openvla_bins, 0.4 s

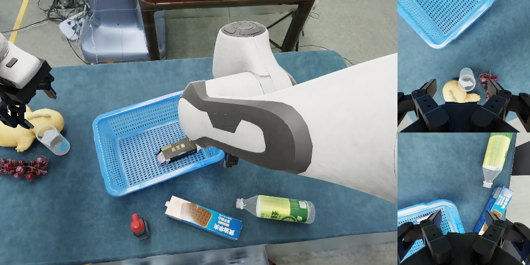R 68 46 648, 0 63 78, 10 77 -63, 75. L -387 -54 624, -1 47 88, -34 83 -44, 85. Camera 766, 1 -47 -88

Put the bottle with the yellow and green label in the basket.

159 149 129 120 136 140 244 128 128 128 128 128 128 255
